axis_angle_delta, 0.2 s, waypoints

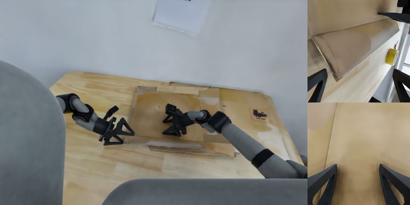R 468 1 25, 7 78 -63, 100 -7 2, 60. L 387 166 66, -9 -81 -58, -6 -57 82, 90. Base. Camera 66 62 611, 69 -1 -72, 0 -100 1

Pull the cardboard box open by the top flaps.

right position: -0.5 -0.2 -0.9; rotation: -0.48 0.88 -0.03 1.7; gripper: 6.0
left position: 0.1 0.0 0.1; rotation: -0.98 -0.18 -0.06 0.4; gripper: 8.7
base: 0.0 0.0 0.0
